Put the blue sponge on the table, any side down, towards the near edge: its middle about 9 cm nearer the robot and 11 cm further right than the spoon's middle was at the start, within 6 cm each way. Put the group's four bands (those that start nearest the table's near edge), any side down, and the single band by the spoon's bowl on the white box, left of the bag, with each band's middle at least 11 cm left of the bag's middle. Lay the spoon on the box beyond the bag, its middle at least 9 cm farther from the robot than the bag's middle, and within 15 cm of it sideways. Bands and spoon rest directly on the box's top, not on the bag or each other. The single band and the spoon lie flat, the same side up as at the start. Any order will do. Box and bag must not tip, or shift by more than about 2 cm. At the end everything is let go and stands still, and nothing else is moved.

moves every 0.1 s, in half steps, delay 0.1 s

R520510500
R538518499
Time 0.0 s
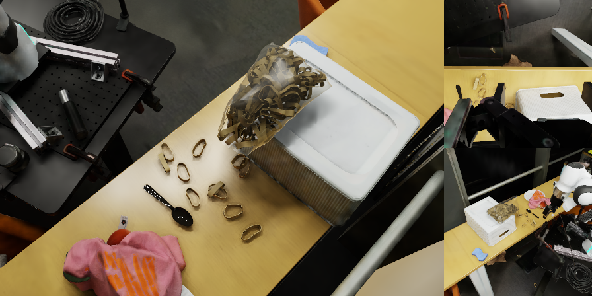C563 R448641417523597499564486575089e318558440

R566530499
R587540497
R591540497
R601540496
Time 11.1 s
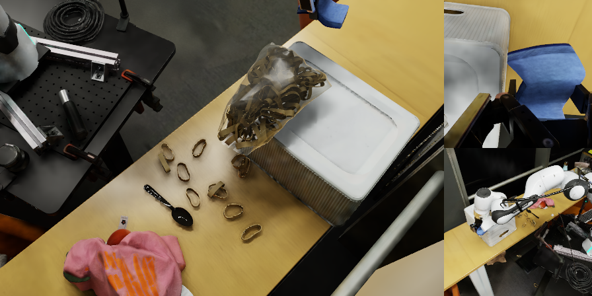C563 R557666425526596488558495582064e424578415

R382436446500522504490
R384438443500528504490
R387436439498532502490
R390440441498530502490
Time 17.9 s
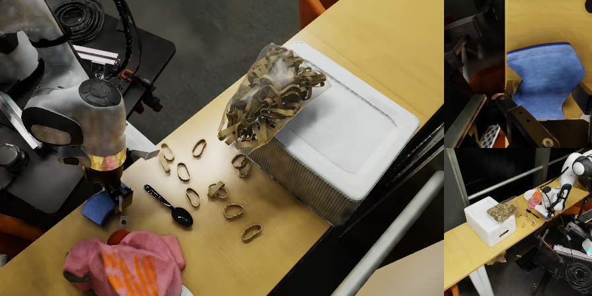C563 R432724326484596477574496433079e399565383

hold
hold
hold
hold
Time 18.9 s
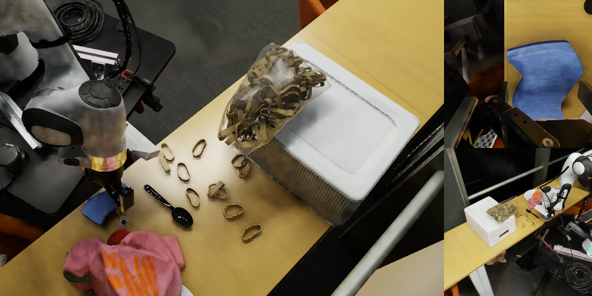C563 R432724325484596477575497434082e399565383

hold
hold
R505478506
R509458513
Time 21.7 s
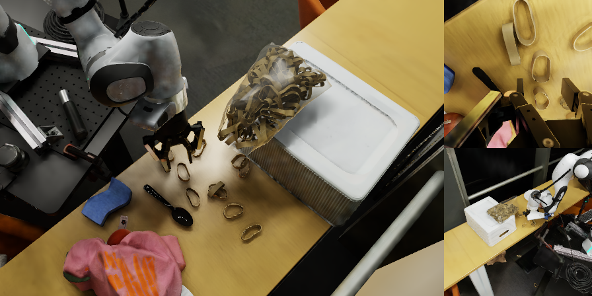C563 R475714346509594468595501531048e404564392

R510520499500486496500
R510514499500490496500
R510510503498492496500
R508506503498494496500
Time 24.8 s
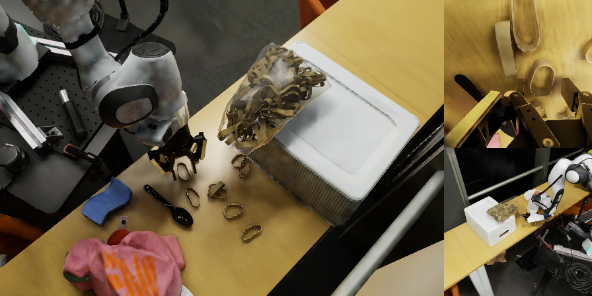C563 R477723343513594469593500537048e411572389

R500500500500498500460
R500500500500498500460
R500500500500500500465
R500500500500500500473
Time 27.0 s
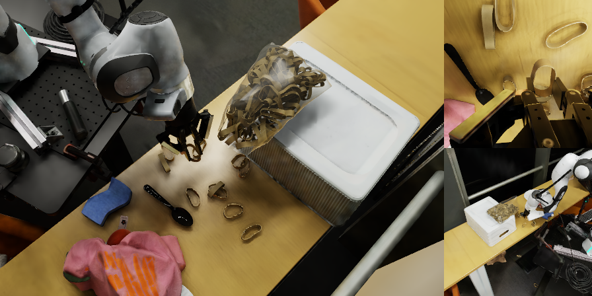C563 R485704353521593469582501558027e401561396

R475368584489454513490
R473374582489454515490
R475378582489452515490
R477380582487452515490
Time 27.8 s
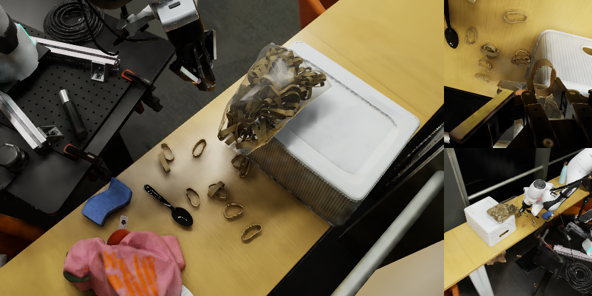C563 R493669378531591472545512589027e379547412

R540414571487452515490
R559422565487450515490
R570440552489454513490
R573456540491460513490
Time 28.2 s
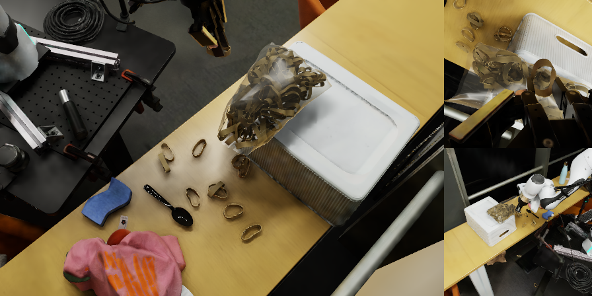C563 R503655389536589473522520596027e376546416

R572474532493464513490
R578488524495466516490
R584496523495466516490
R585498521495466514490
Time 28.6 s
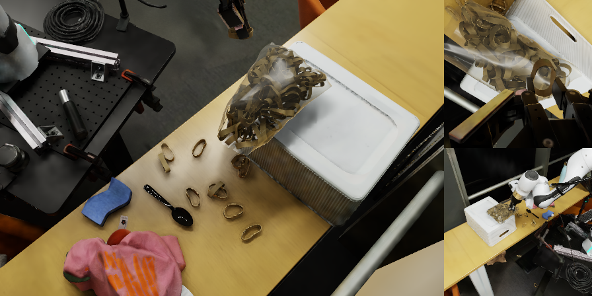C563 R515649392538589475504525597027e382548415

R591502519495466514490
R593504518495464514490
R591506515497466514490
R593508514497466514490
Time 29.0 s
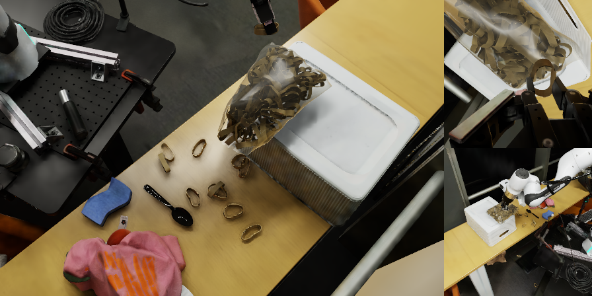C563 R528649394540589478488529595027e392552412

R597510514497464514490
R595510514497464512490
R597512512497464512490
R599512512497464512490
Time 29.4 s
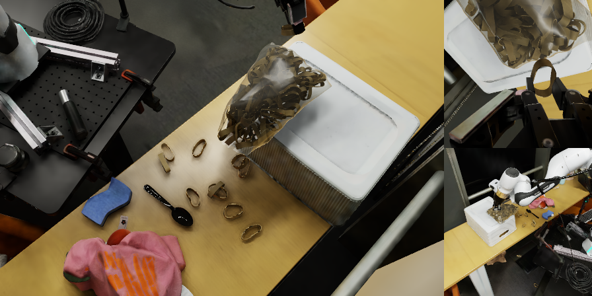C563 R542650395540589481472532590027e402558408

R598512510497466512490
R598516510497464512490
R600520508497464510490
R598522508499464510490
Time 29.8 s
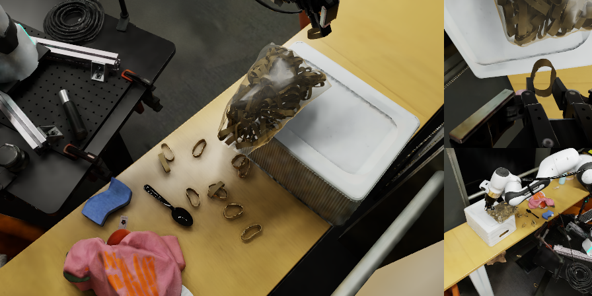C563 R555652394540590484456535583027e413567405

R592536501499464510490
R587550495499462510490
R577552494499464508490
R561564489499466508490
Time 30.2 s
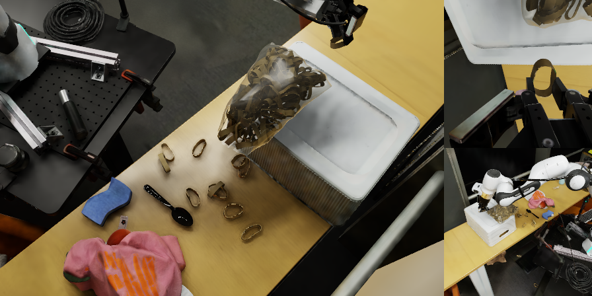C563 R567659393540591487442536573027e423579403

R549570486499468508490
R535556491502474506490
R531550492504482504490
R526542496504488504490
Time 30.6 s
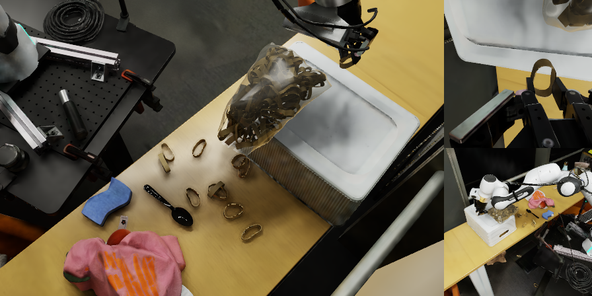C563 R573671390539591490433536565027e429591401

R524534496506492502490
R522528500504494502490
R520522502504494502490
R518516505504494502490
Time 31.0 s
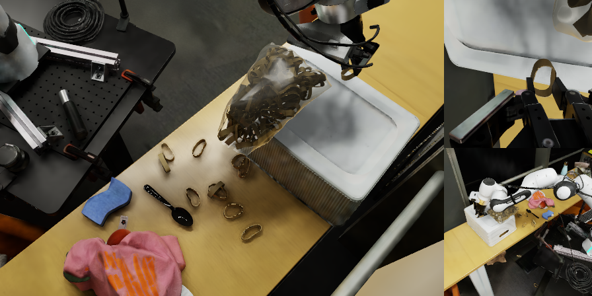C563 R575677388539592491432535564027e432597400

R516510505504496502490
R512504503
R510504503
R510504501502496504490
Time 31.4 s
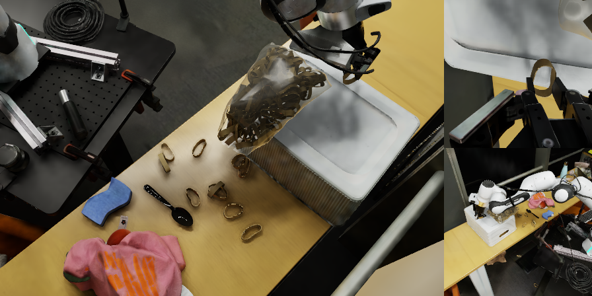C563 R577680389539591491432535565027e434602400

R510506501502496504490
R508502503502496502490
R506498502
R502494500
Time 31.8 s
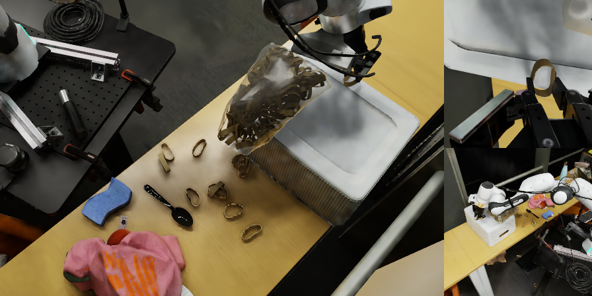C563 R578683389539592491432535565027e434604401

R502490500
R502490500
R502490500
R500492502
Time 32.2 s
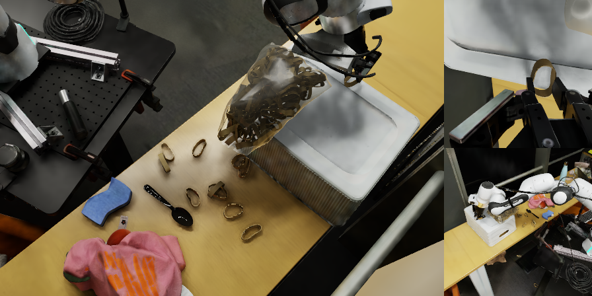C563 R578682388539591491432535564027e435605401

R500494504504496502514
R500498506504498502509
R500500506504498502509
R500500504
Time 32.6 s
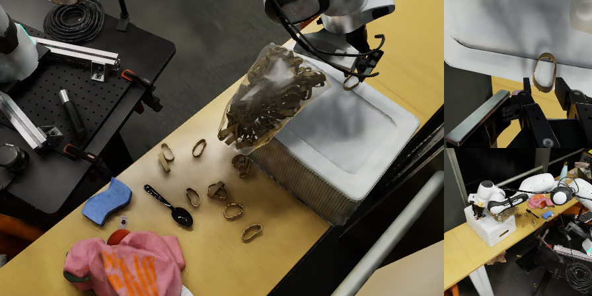C563 R578681388538592492430534563035e435605401

hold
hold
hold
hold
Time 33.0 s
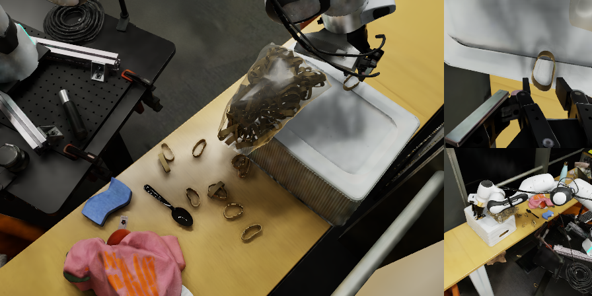C563 R579681389538592493430534563036e435605401

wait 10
R490482503
R480462504
R455432512
R430410520
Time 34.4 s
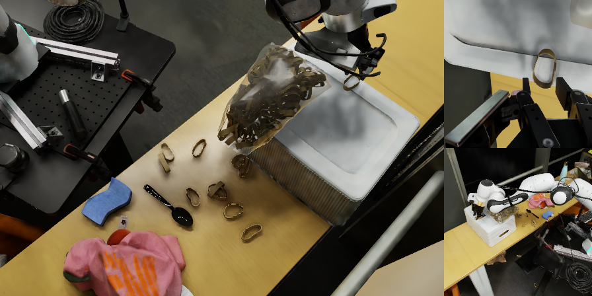C563 R578678389539592494430533563036e433601401

R403396530
R383396537
R364404539498506502500
R352412540498506502500
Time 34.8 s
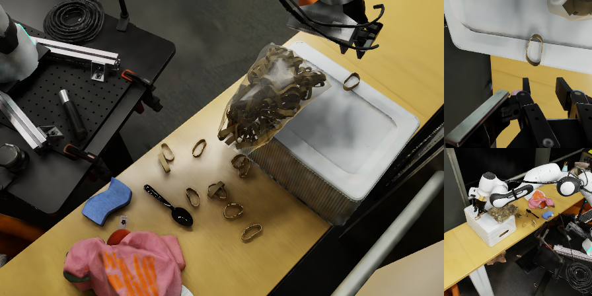C563 R570662395539592495429534562036e425585400

R344420540502502502500
R340426537506500502500
R346442524506498502500
R351458512506496500500
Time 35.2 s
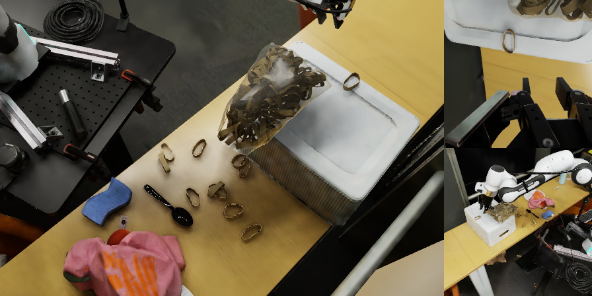C563 R554649402538592500428530562036e412567401

R363472503504494500500
R366488491504494500505
R369498481504494500505
R374506476502496498500
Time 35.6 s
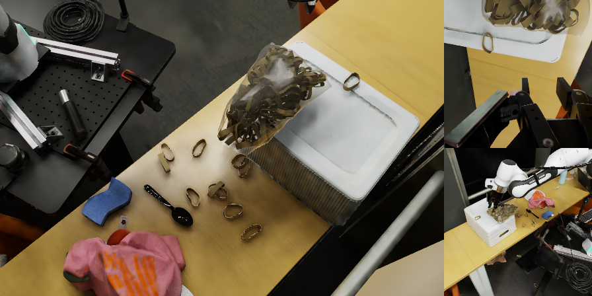C563 R538644404537593507424525560041e398557403

R378516466502496498500
R379526458502496498500
R385530455500498498500
R390538447500498498500
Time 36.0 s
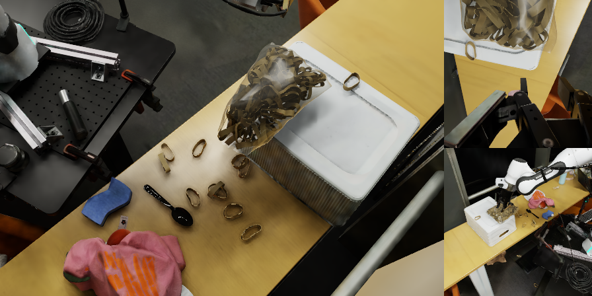C563 R524646401536592515421522558041e388551407

R392542445500498498500
R398544444500498498500
R403548440500498498500
R407552436500498498500
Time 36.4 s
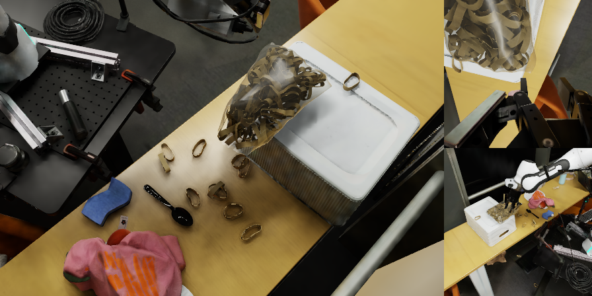C563 R512652396536591521419519555041e383548410

R409552434500498500500
R411556433502498500505
R413558433502498502505
R415556435504498502500
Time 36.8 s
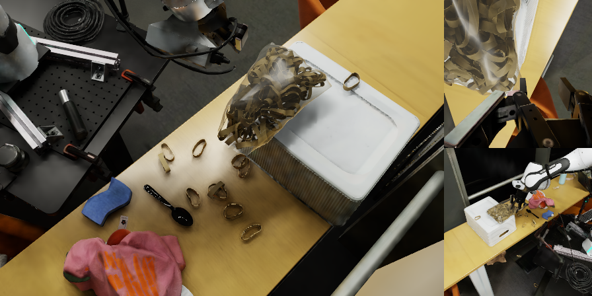C563 R502660388536590525417518553046e380548409

R415558437504496502500
R417560439506496502500
R418560441508496503500
R422566442508496505500
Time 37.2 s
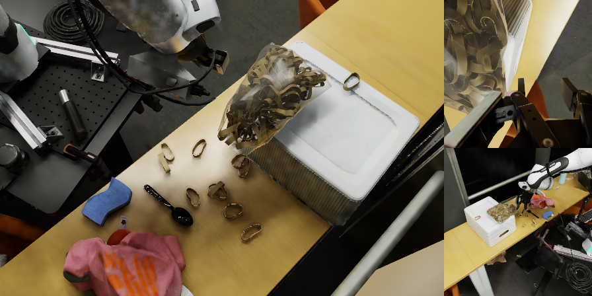C563 R493667380535589530415517550046e380548407

R425570440508496505500
R430570442510496503500
R432572442510496503500
R435576441510496503500
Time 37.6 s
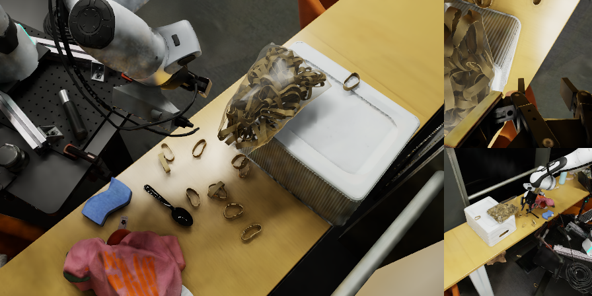C563 R484676372533588535413514547046e381549401

R439574441510496503500
R449578442512496503500
R459580440512494503500
R467580441512494503500
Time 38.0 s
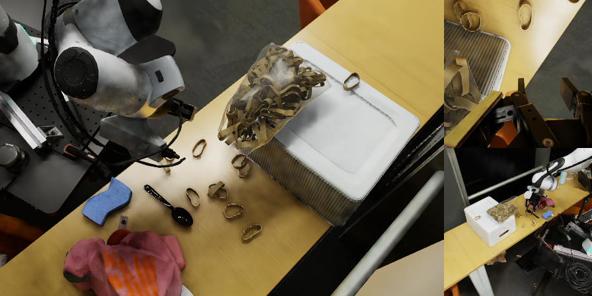C563 R477686365532586540411512545046e383553392

R485586443510494505500
R501592444510492505500
R510590451510492505500
R519590459510492505500
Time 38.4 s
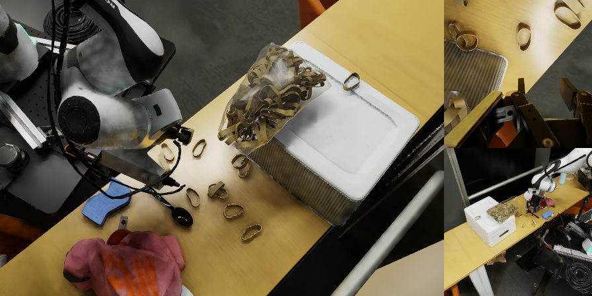C563 R477697358530584545410510542046e388560381

R523586466510494505500
R520578472508494505500
R516568481505494506500
R509558487504494506500
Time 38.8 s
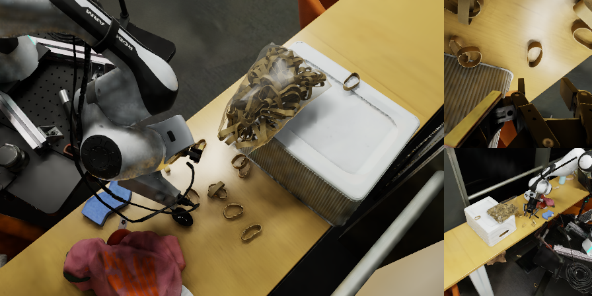C563 R482707356529581550409508540046e393569372

R505550492504496506500
R500542494502496506500
R495534494499496508500
R490530495499496508500
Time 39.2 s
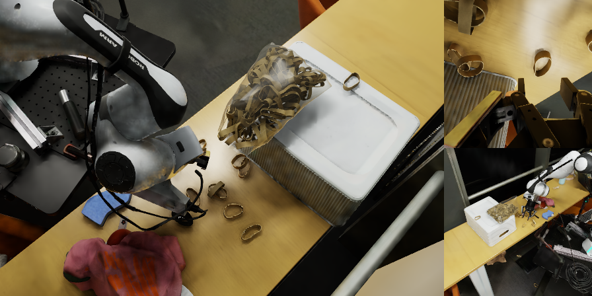C563 R484712356529580553408508539046e395574368

R488528497499496508500
R488528499499496508500
R486530499499496508500
R484526497497498508500
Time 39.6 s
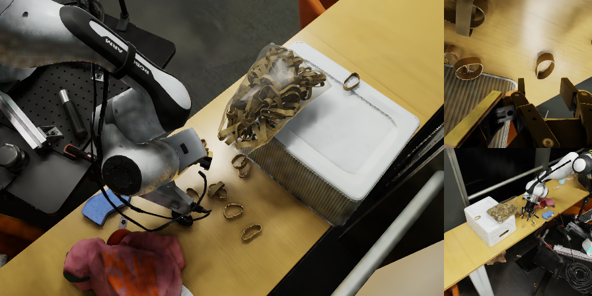C563 R485714357528579554408507538046e397576367

R484522495497498508500
R483518491497498508500
R483516489495498508500
R481514488495498508500
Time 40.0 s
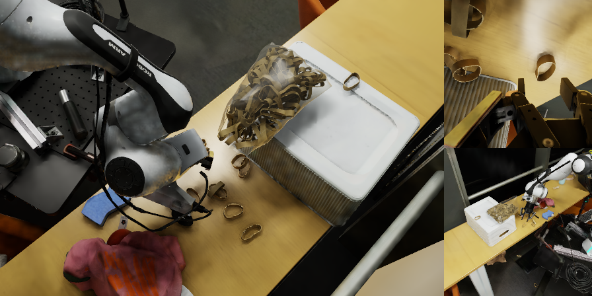C563 R486715358528579555408507537046e397577366

R481514490495498508500
R485512493498500506500
R490508497
R494504500
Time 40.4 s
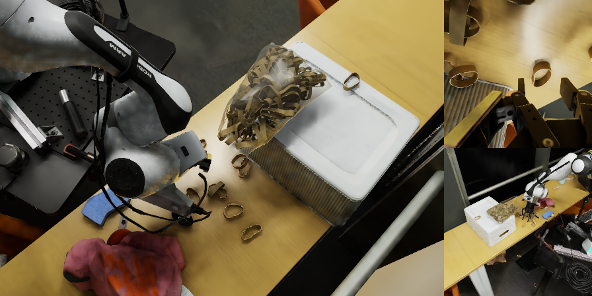C563 R484717357526580554407506536046e398578366

hold
hold
hold
hold
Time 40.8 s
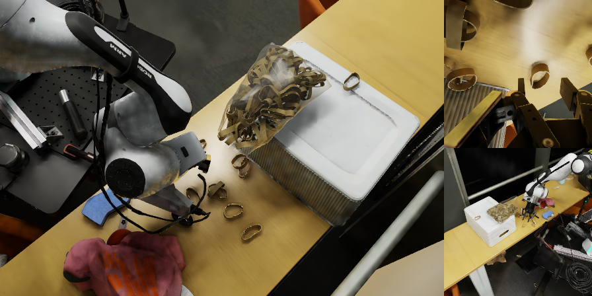C563 R483717357525581554407505537046e398578366

R504508504
R507514509
R507516509
R509520509
R511520507
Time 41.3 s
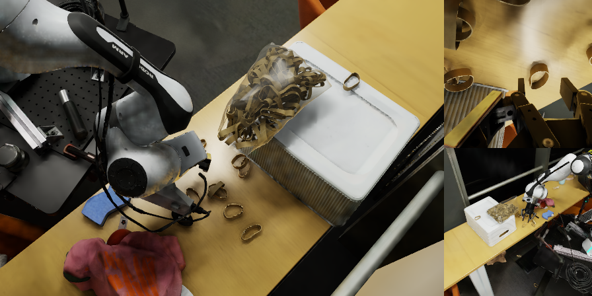C563 R483718358524580555407504536046e399579366

R512522505
R514518501
R512518503
R510518503
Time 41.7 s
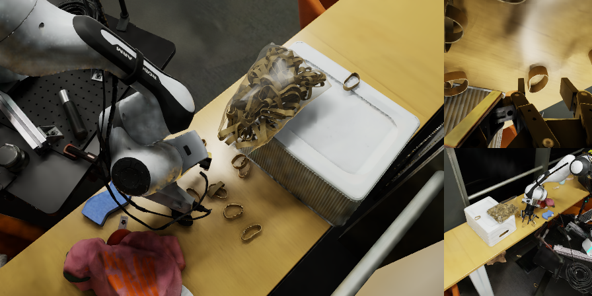C563 R484721360524580555407503536046e399580366

R510516503
R510512501
R510506499
R510504497
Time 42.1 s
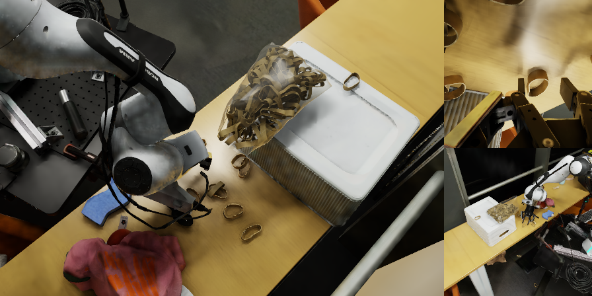C563 R484722361524580555407503536046e400581366

R510502497
R508502499
R506502500
R504500502500502498460
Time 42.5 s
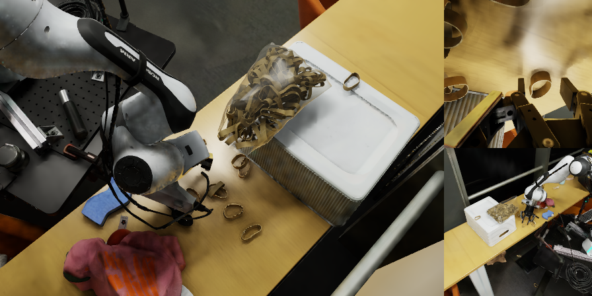C563 R485723360524581553407504536046e400581366

R502500500500502498460
R500498500500502498460
R500498500502502498468
R498498502502500500476
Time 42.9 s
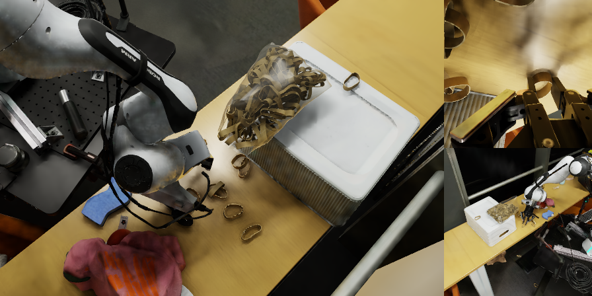C563 R485723360525581553407504537023e400581366

R498498502500500500477
R498498502500500500478
R498498502500500500478
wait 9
R495476494
R491454487
R477418484498502500490
R461388487496504502490
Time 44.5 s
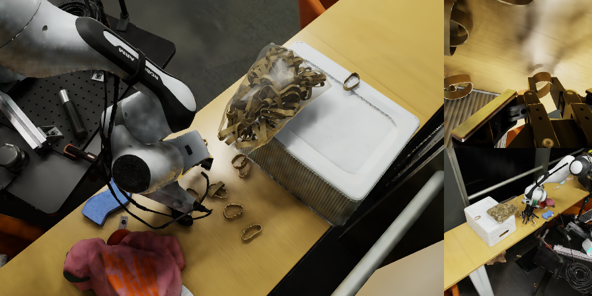C563 R485720358527581552408506538022e398577367

R442366501496506504490
R427356514496508506490
R447354540495510508490
R469356560493510509490
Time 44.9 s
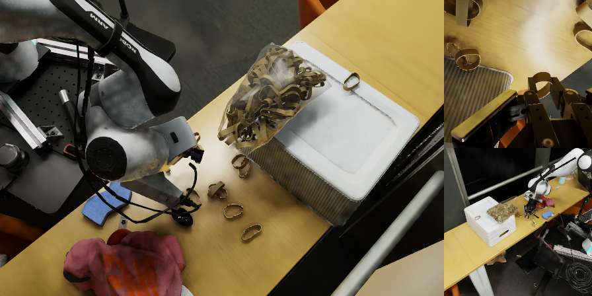C563 R479702357529582549409508541022e391566376

R504366579493510509490
R527374586493510509490
R545384590493512509490
R557392589493512509490
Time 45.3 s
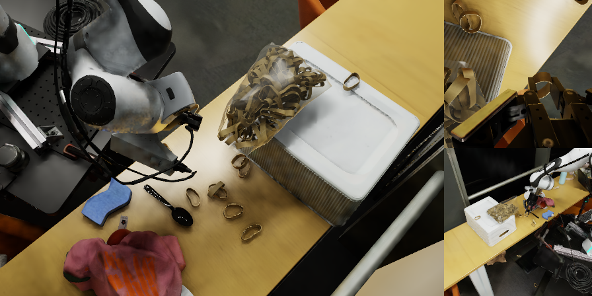C563 R483683367529585543411508544022e385555390

R563396585493514507490
R569400584493514507490
R574404578493514507490
R580404575491512507490
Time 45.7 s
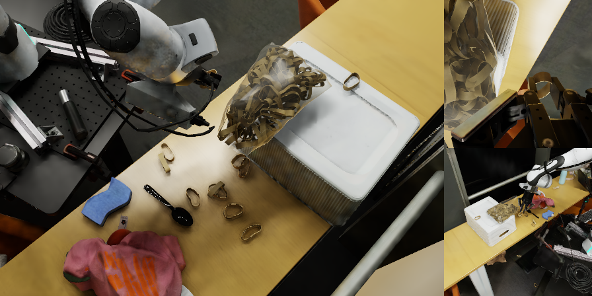C563 R493668381530587539413508549022e383550401

R589406569491512507490
R593408568491512507490
R599412566492512505490
R603416566492512505490
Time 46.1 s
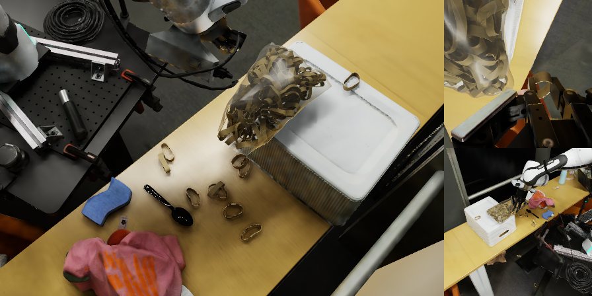C563 R506655393530589533415509552022e383549407

R600428556492512505490
R598442548494512505490
R595454540498510506490
R600468532498510506490
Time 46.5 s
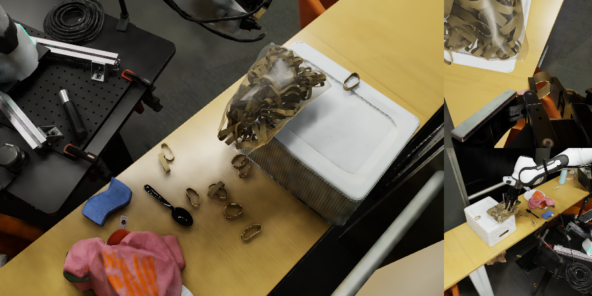C563 R518644402531591527418512556022e386550408

R604476528497510508490
R606480527497510508490
R611496515499510508490
R614512501497510508490
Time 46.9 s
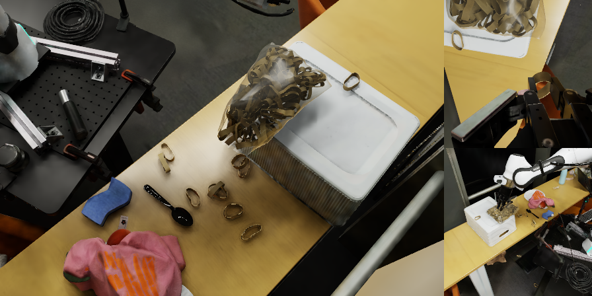C563 R530640408531592524420513558022e393554405

R613524491497510508490
R606544476497510508490
R597558466495510510490
R590566459493510509490
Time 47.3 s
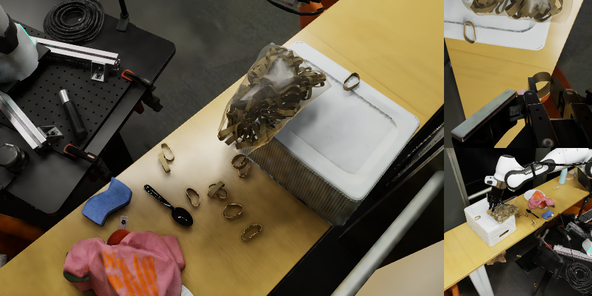C563 R543644406531593521421513560022e404561401

R584572455493510507490
R582574454493510507490
R578574454491512507490
R576576456491512507490
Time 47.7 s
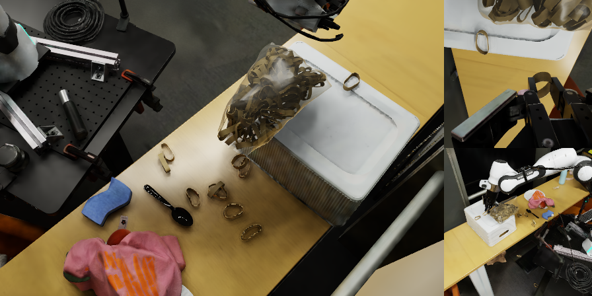C563 R552655400530593519423512562022e414571397

R573580460491512507490
R565568467492510505490
R561566471492510505490
R554560474492508505490
